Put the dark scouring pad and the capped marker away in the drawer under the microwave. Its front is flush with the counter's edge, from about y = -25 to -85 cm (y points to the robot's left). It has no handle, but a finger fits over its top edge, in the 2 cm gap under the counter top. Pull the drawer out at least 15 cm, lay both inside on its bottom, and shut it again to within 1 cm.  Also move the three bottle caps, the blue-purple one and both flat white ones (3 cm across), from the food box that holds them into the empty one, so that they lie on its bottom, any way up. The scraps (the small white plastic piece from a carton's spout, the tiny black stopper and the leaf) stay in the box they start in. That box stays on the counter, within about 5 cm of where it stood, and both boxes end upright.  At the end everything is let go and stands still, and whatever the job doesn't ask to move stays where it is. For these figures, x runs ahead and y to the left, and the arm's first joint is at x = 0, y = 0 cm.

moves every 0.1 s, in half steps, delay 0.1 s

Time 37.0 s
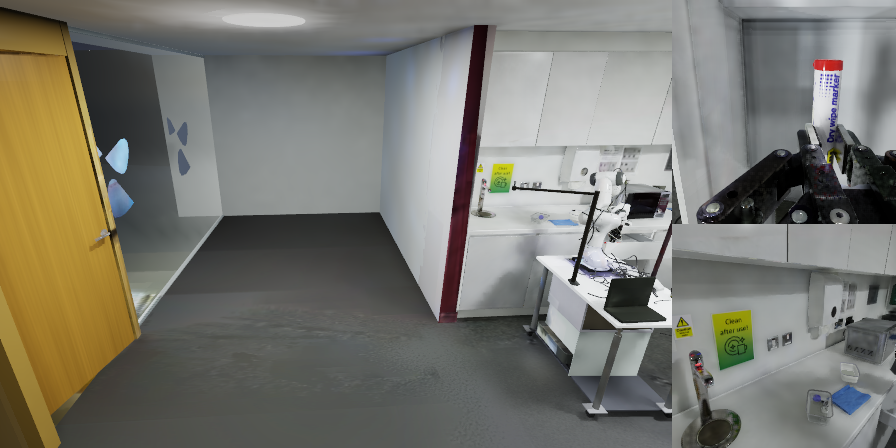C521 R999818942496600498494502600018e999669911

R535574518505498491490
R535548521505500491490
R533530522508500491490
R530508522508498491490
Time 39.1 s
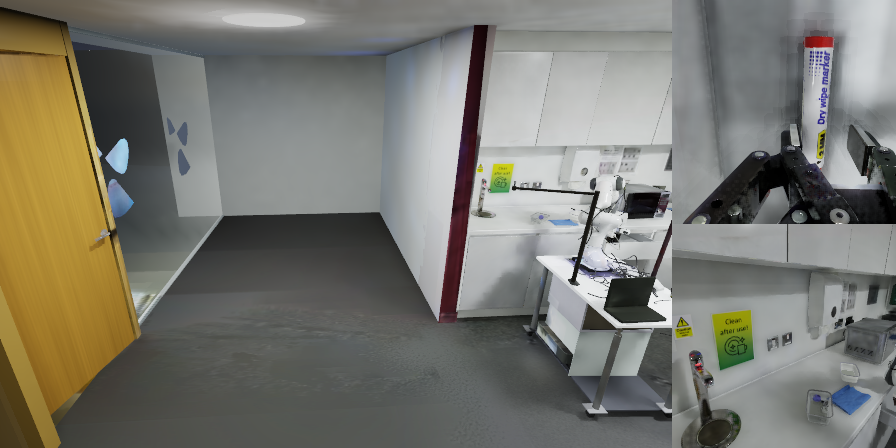C521 R999830945501600501494499600042e999678918

R493498495
R493500495
R495500497
hold
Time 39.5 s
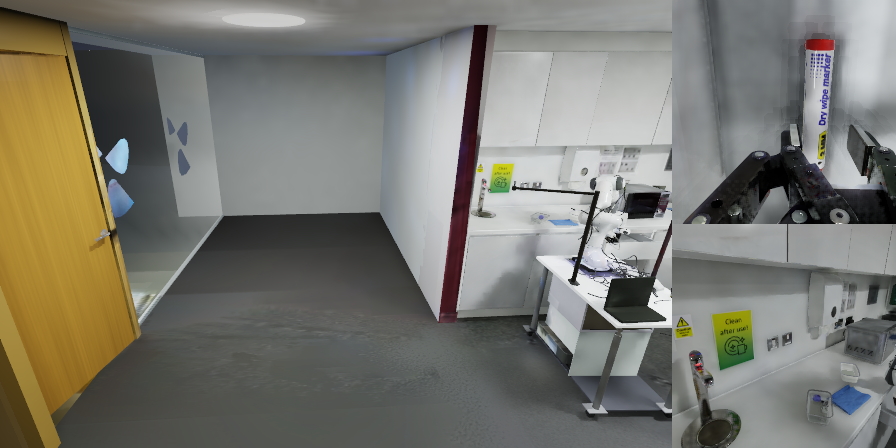C521 R999830944501600501494499600042e999678917

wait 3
R500484500
R500466500
R500420500
R497378500
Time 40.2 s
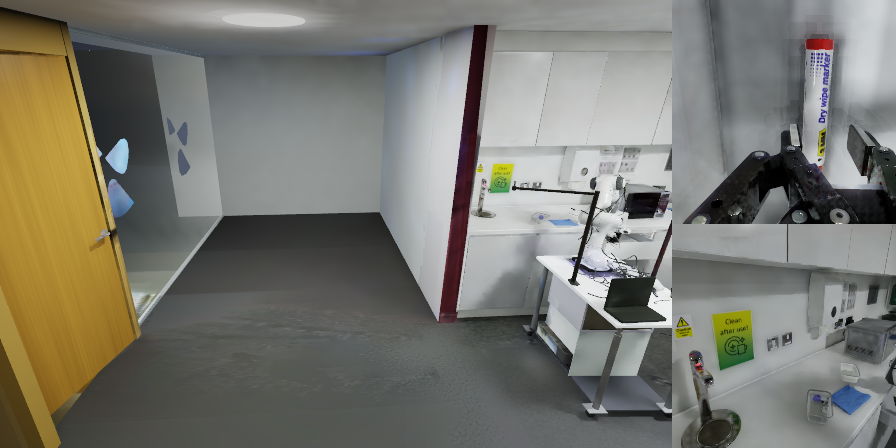C521 R999827944501600501493499600042e999675915

R492340499
R486318498
R487330480508504504500
R490350459518506504500
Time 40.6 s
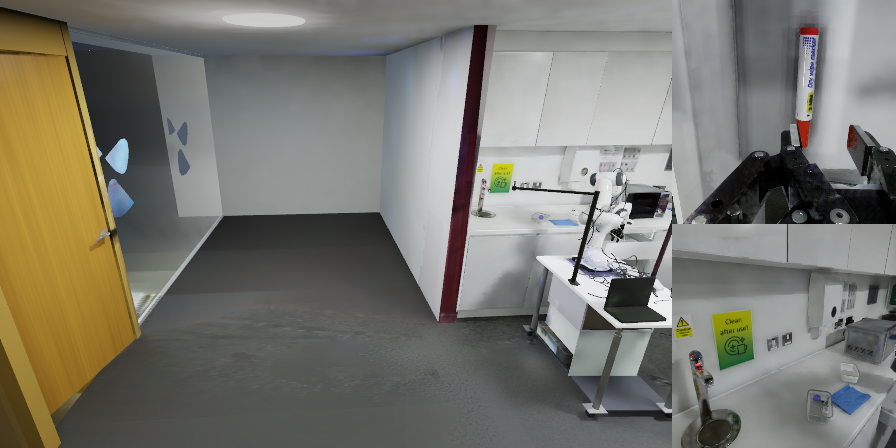C521 R999803945501600502491498600042e999665905

R506398414535506505500
R517436377549504504500
R526472359559502507460
R524488389547500501460
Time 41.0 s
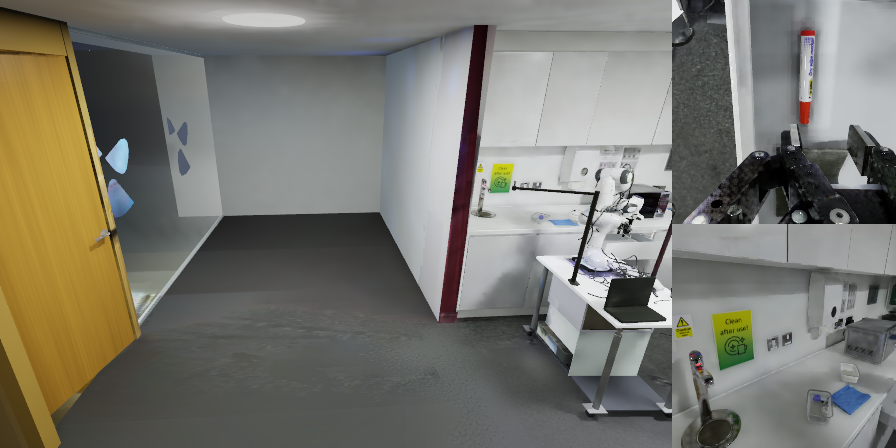C521 R999791931497597524495476597038e999656889

R530496390551500500461
R527528418548498500470
R530558422548498500480
R530594445533500499488
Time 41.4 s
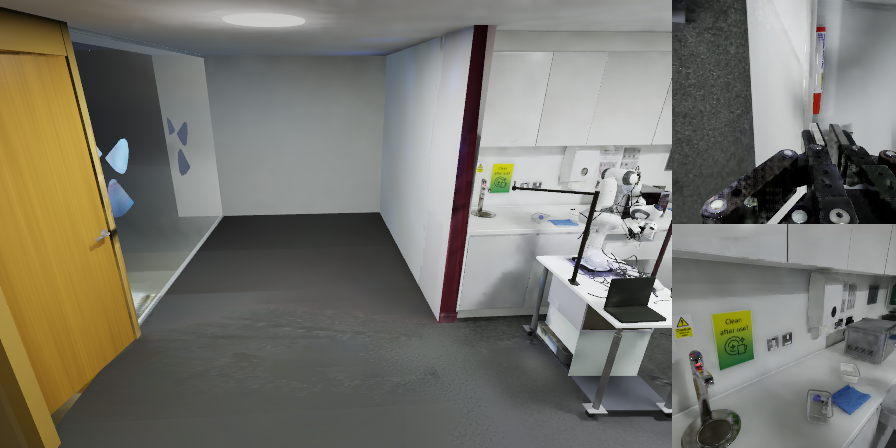C521 R999792915496586551495449586002e999656882

R528620468520500499500
R526610507508498501500
R524592537
R525562547
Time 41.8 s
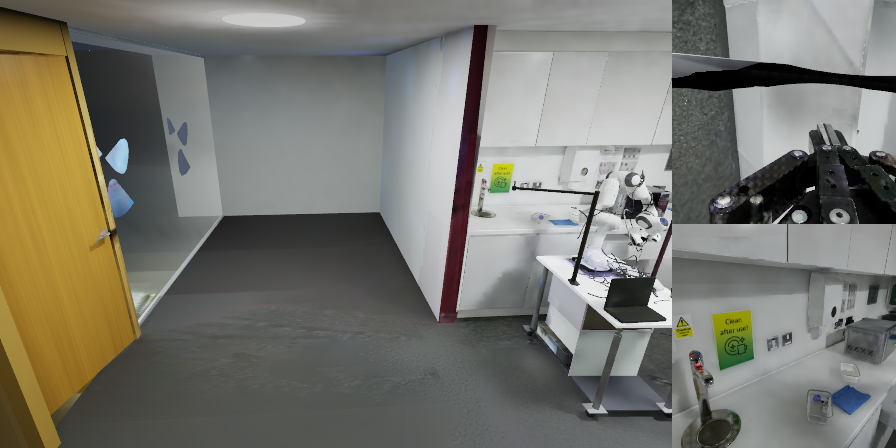C521 R999804912497580561495439579000e999661886

R525536547
R524522543
R521516539
R519514553
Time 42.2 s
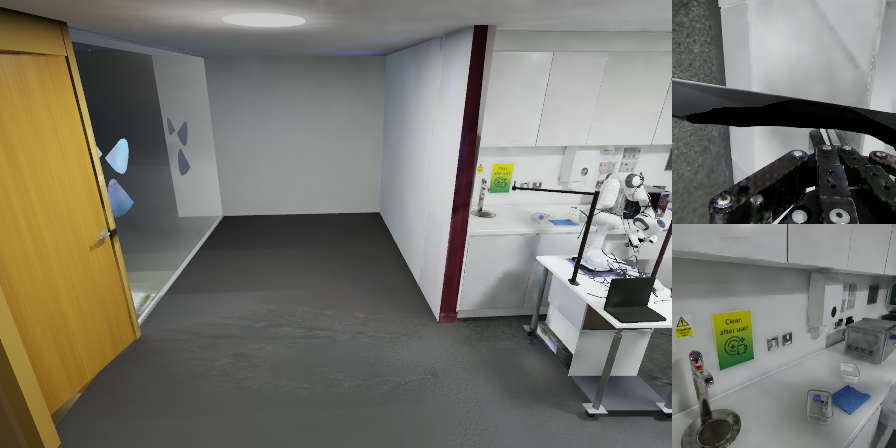C521 R999807918496579561494439579000e999664890

R517514573
R517514599494502499500
R515514618494504502500
R513514635494504502500
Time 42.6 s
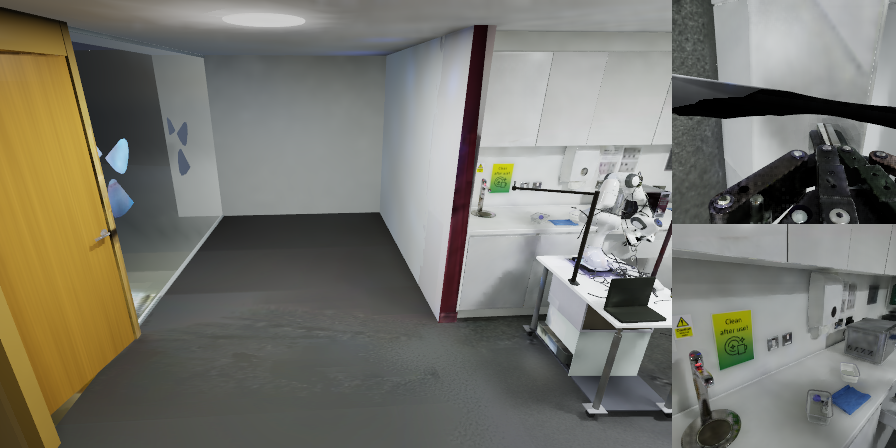C521 R999807927496579561493439579000e999664893

R512514644494506502500
R512514647494506502500
R513514645495506504500
R515514634495506504500
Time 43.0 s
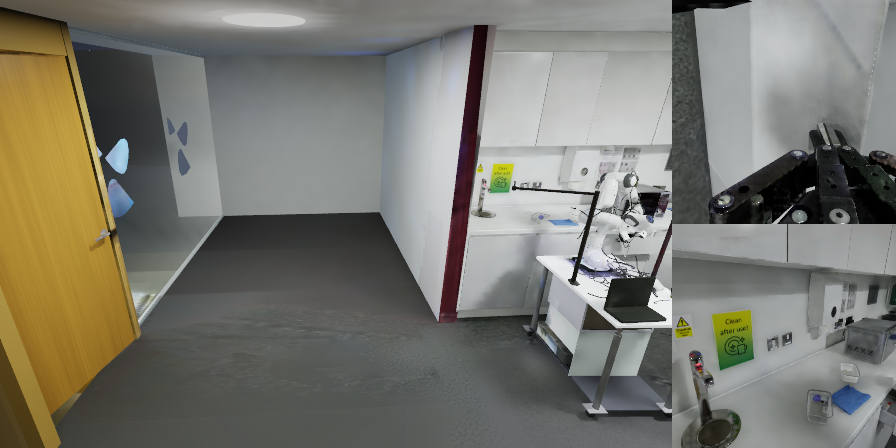C521 R999807946495579561492439579000e999666899

R515516621495506504500
R516518600494506502500
R518520583494508502500
R518522565494508502500
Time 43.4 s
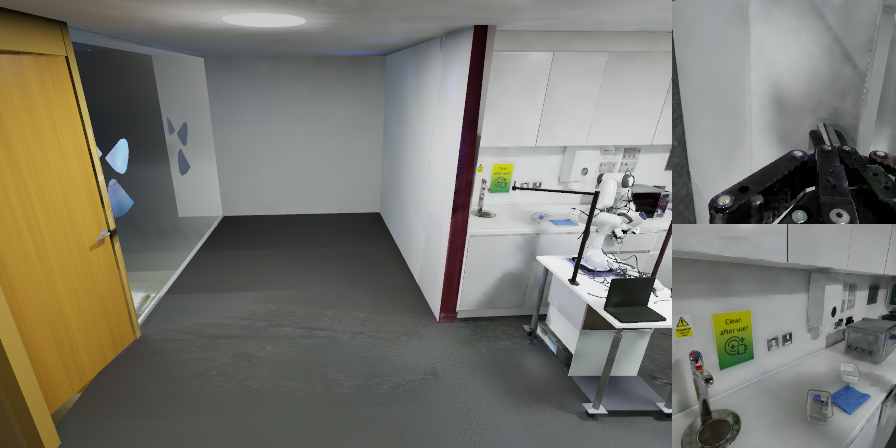C521 R999806961494579561492439579000e999668903

R518522555496508501500
R520522538494508499500
R521522527493508501500
R517520525494508502500
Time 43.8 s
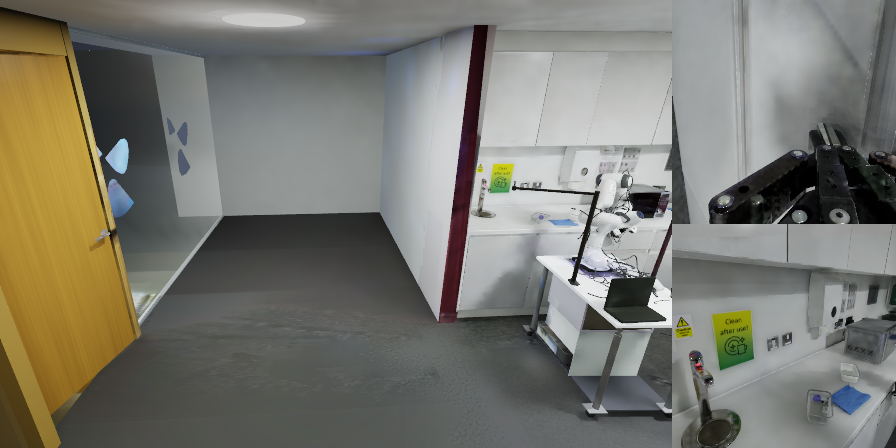C521 R999807965495579561492439579000e999669905

R517520525494508502500
R517520525496508501500
R517520525496508501500
R514518524496506501500
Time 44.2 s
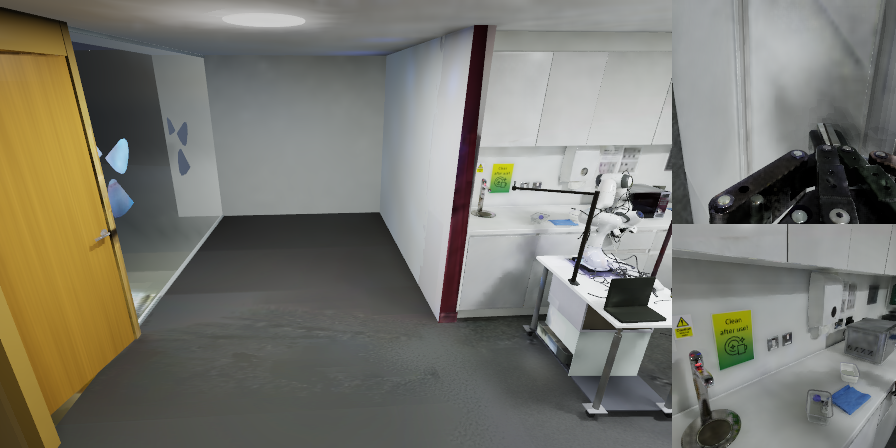C521 R999808965496580560494440580000e999670906

R507512525
R503508523
R501504524
R500504523
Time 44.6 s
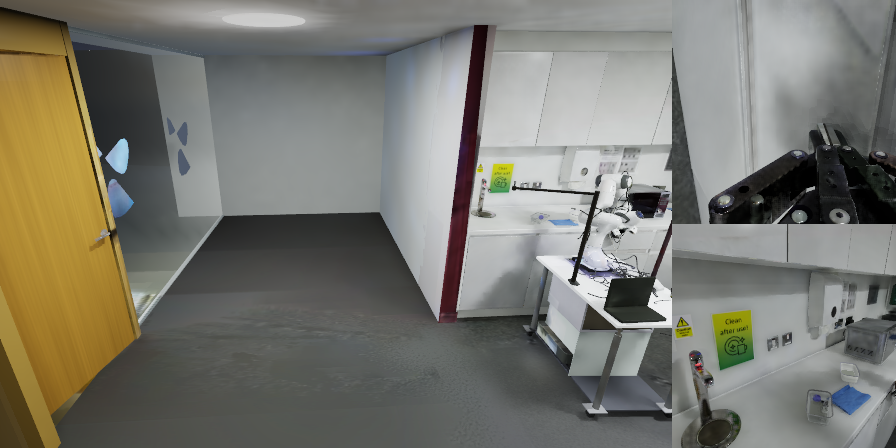C521 R999809965497581559495441581000e999670906

R500504523
R500504523
R500504523
R500504523
R500504523
R500504523
R500504523
R505494509
R509484495498500501500
R511454468493500501500
R514426443486500501500
R494382441474500500500
R469352448466502499500
R439330464460502498500
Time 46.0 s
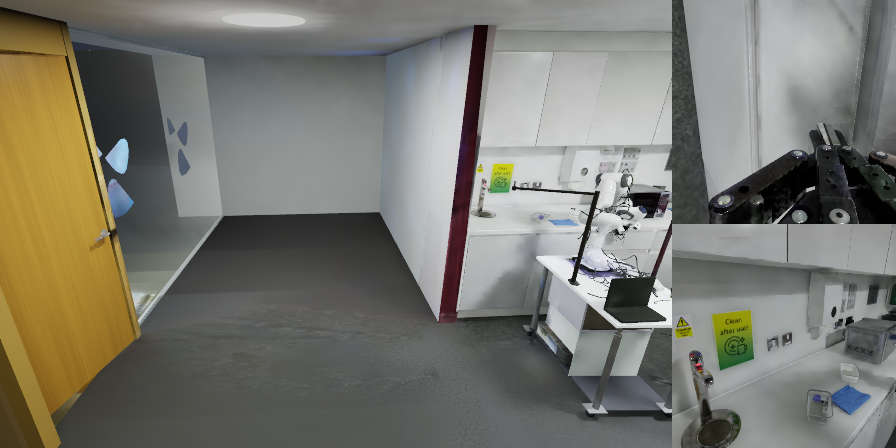C521 R999797960496587550493450586000e999665901

R415322476458502498500
R392332483460500498500
R379346486463498499500
R355378495470492501500
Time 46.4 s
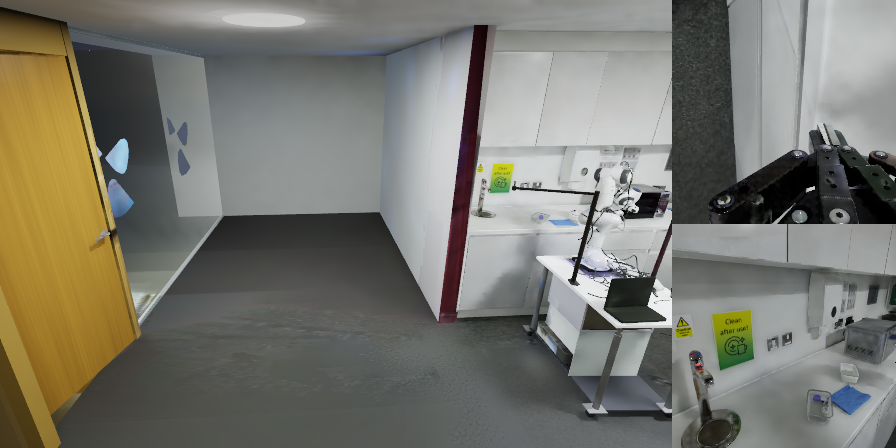C521 R999770964499595530490470595000e994655887

R342406500476486501500
R331446512484480502500
R324476520488476504500
R323500525492474503540
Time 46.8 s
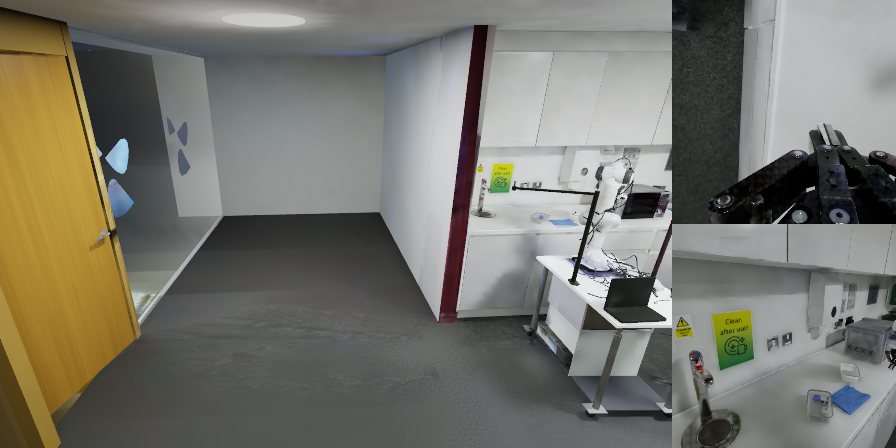C521 R999756972497597523481477595000e986650874

R327510527495472504540
R330514527497472502540
R336514531498472501535
R339512536500472500526
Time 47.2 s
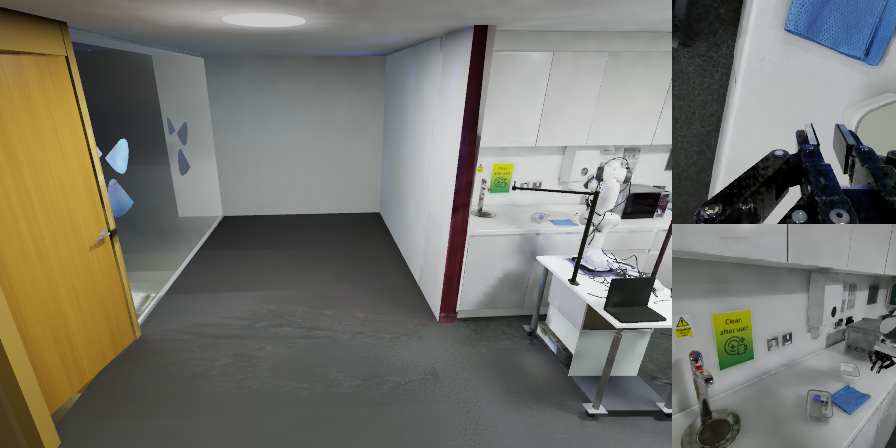C521 R999757981492597521466477591029e982650871

R340512540501472502518
R341512544502472503509
R342512546502472503500
R345514549501474502500
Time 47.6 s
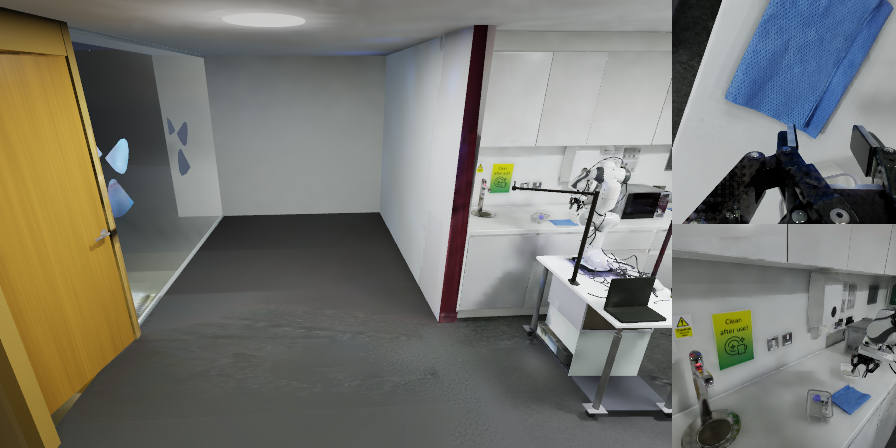C521 R999757991487597521451475584047e979650872

R349518554501474502500
R352526558501476502500
R353534563501480502500
R370544558498486501500
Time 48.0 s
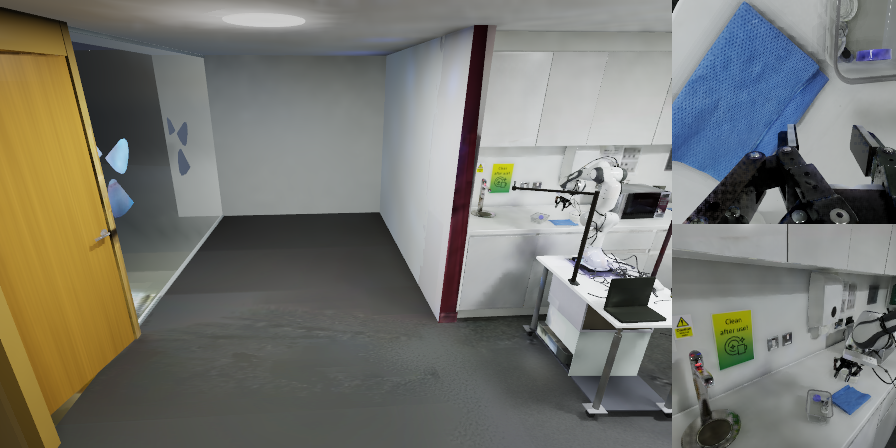C521 R977757999483596522440473575046e976650877

R382552550497492500500
R419548539
R448542528
R482530516
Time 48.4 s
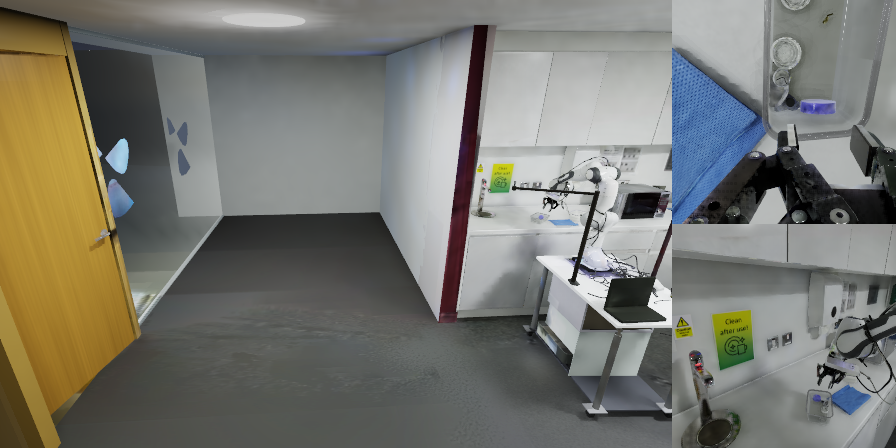C521 R959763999482596521436472572046e974651884

R502518509
R510512503
R512510498
R512510496
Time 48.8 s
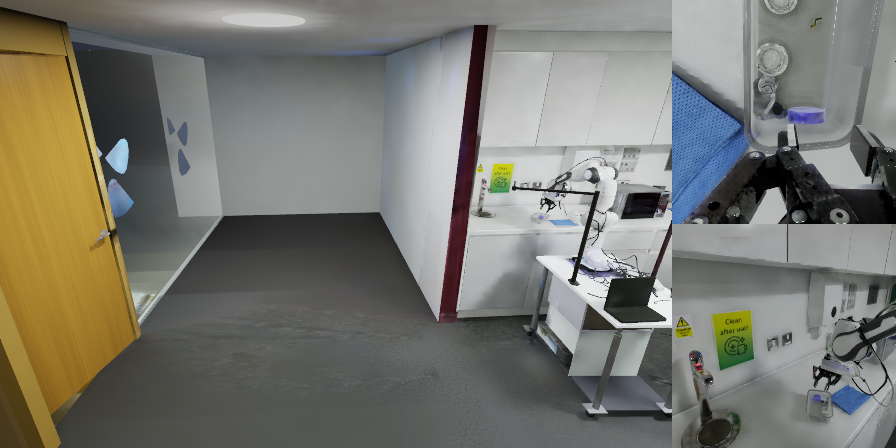C521 R958764999482596521436472572046e973652887

R512510496
R512510496
R512508496
R510506497
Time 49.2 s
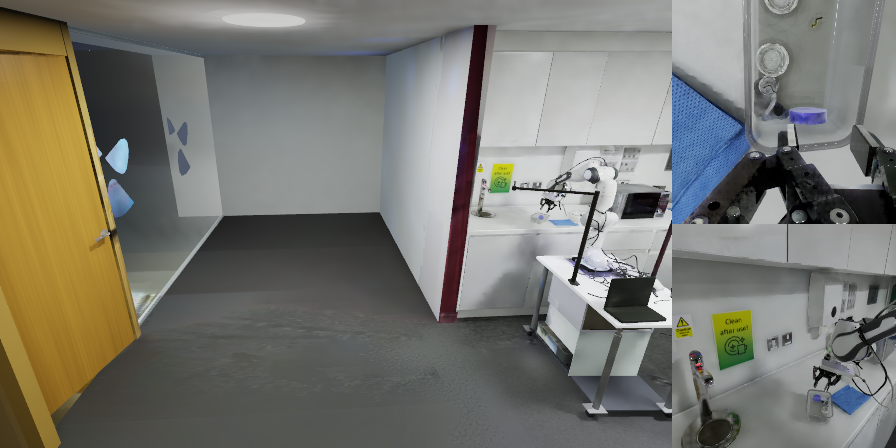C521 R958765999482596520437473573046e973652888

R508502497
R503500498
hold
hold
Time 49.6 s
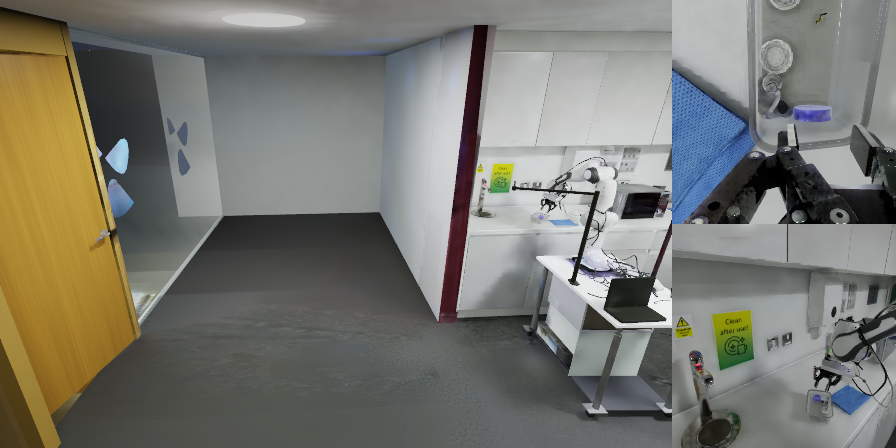C521 R959765999483596520437473573046e973652888

hold
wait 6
R494516499500508500500
R491532502500516500500
R485554507500522500500
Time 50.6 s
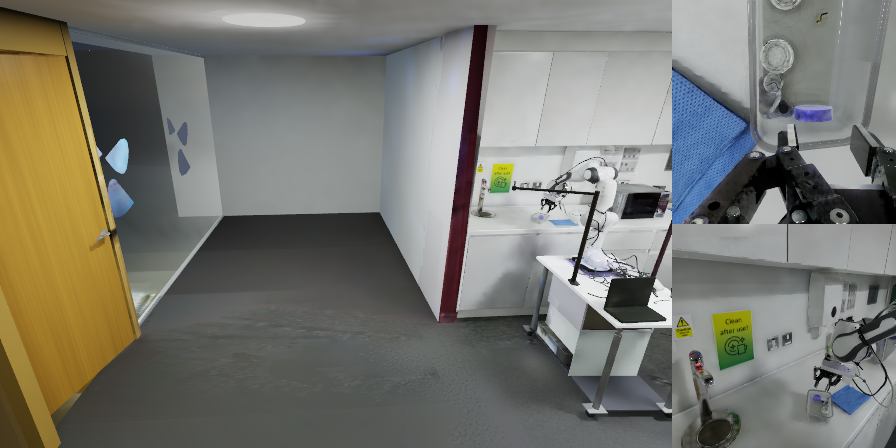C521 R959766999483597520439474575046e973653889

R480570513500524500500
R480568516502518499500
R485560517502510499500
R490546516
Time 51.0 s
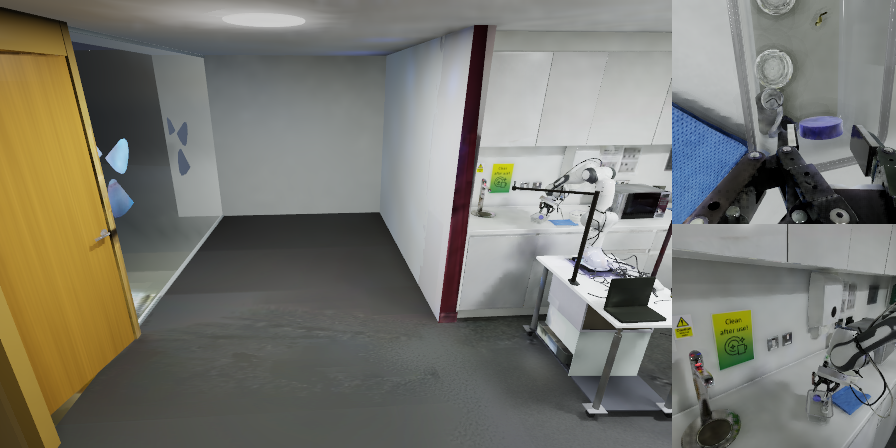C521 R957775999485597521446475580046e972654893

R491536515
R493522513
R492512512
R492506512
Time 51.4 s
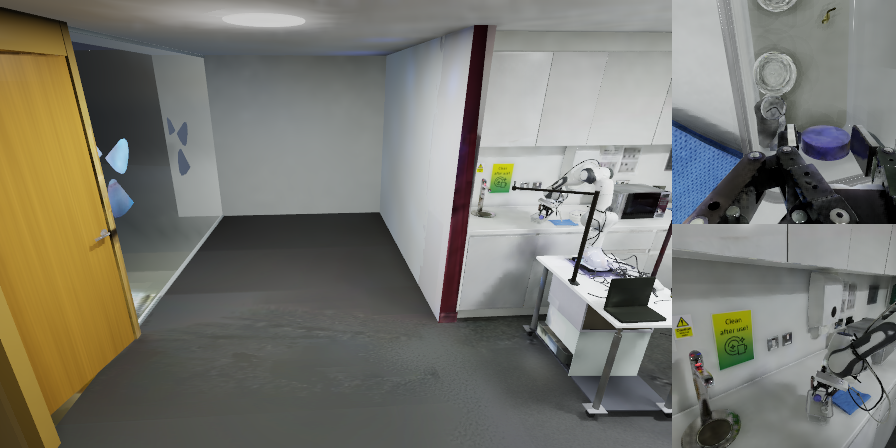C521 R957779999486597521446475580046e972655896

R492504512
R492504509
R495504507
R497502505501502502460
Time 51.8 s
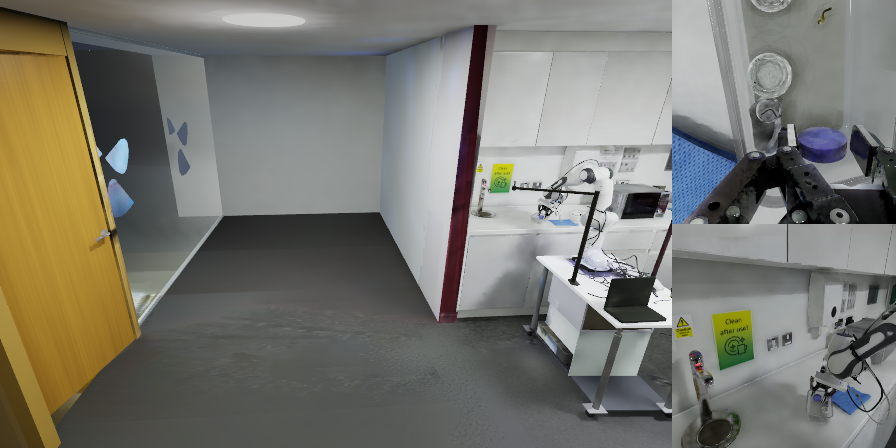C521 R956779999486597522446474580046e972655897

R498498504500502503460
R500498503500500503460
R498498501500500503461
R500500500498500501461
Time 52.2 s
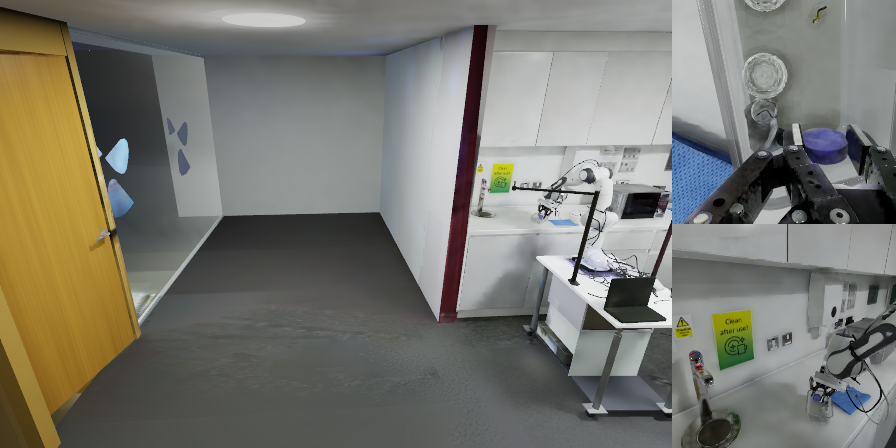C521 R956779999486596522448473581039e972656897

R500500497500498500461
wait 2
R502482493
R503466488
R509426475
R511390463
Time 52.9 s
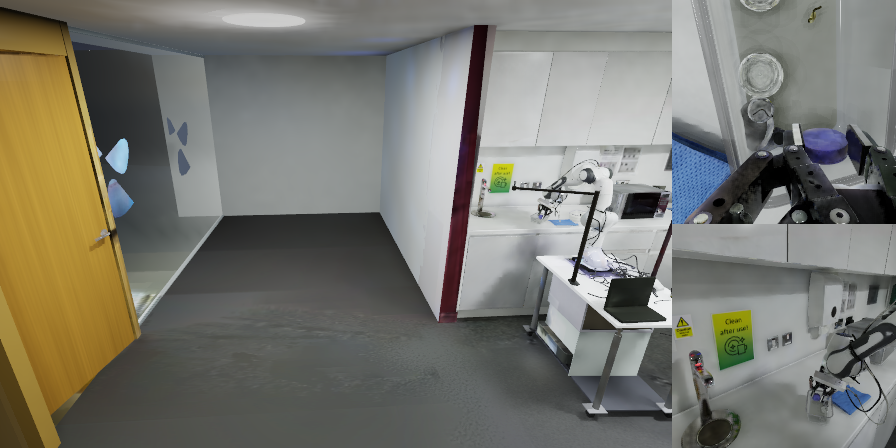C521 R956777999485596523448473581039e972655894

R528370455
R545364451498500494490
R589398468498502484490
R623434484497504477490
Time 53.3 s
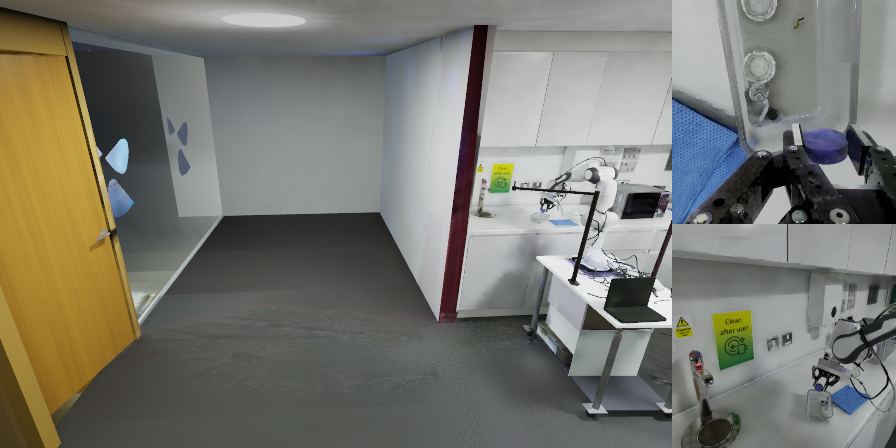C521 R959759999485596524446472579039e974652885

R656472504498506471490
R674496520497508467490
R682506529497508464490
R684510538497506464490
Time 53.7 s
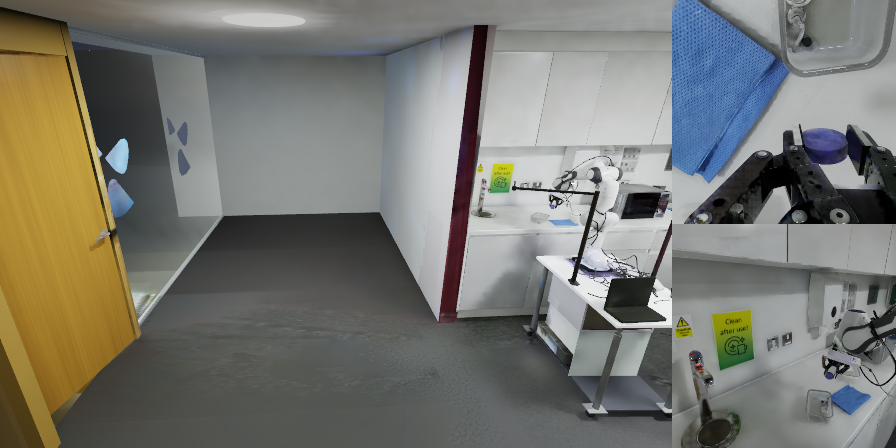C521 R983755999500597525444479580039e976651883

R683510544497506464490
R682508549500506464490
R683508554500506464490
R684508555501506463490
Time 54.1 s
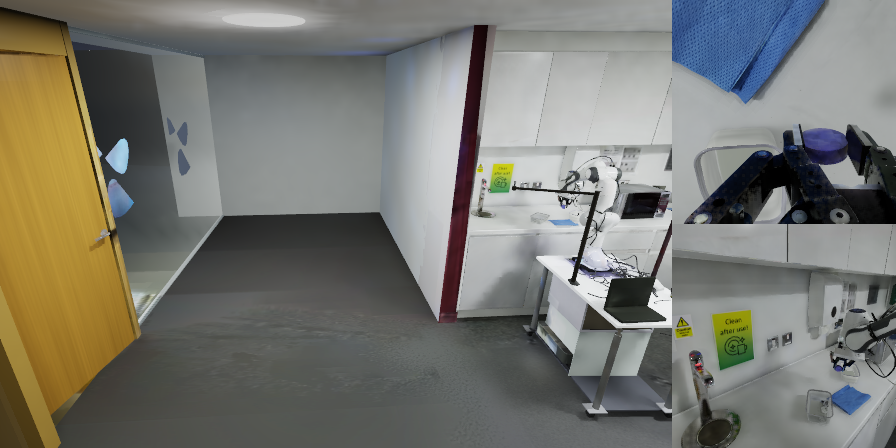C521 R999756999516596524443490581039e979653890

R683516554502506468490
R683522554502506470490
R668532548501504476490
R654538543501500482490
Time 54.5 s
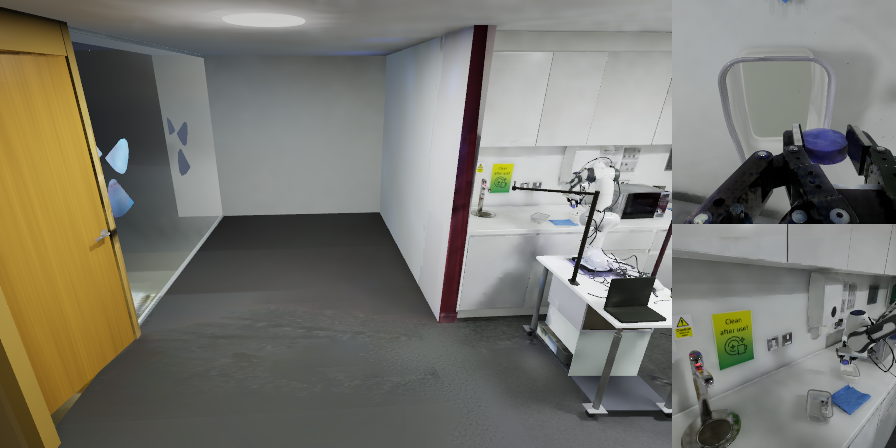C521 R999759999530593523445496584039e984657900

R615534536500498487490
R586526528500496490490
R550512521499496493490
R525502516501496494490
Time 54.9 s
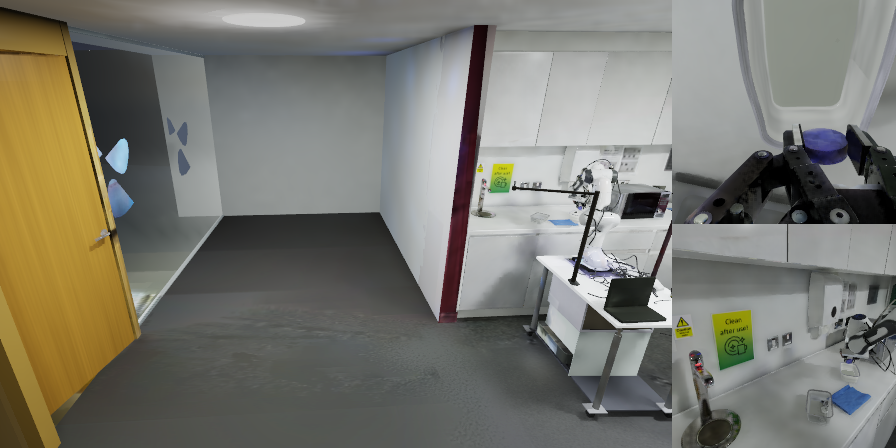C521 R999764999534591523446499584039e987661907

R513496510502496496490
R509494505502496496490
R510496503
R508496501
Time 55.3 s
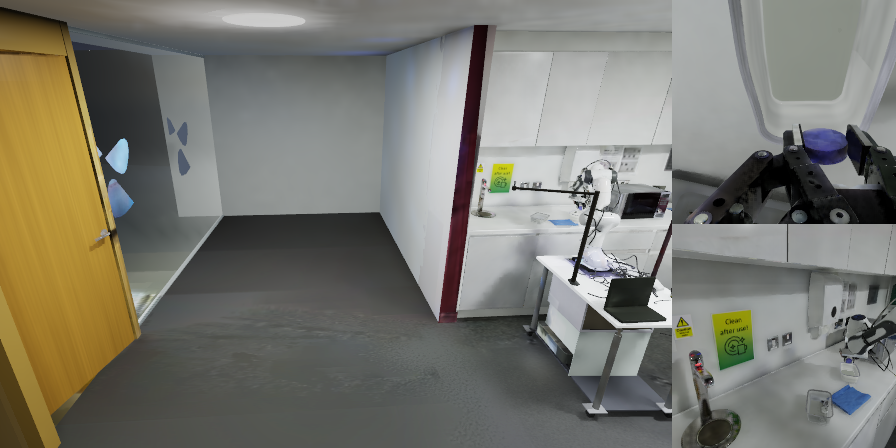C521 R999764999534591524446499584039e988662909

R508498501
R507498499
R504500499
hold
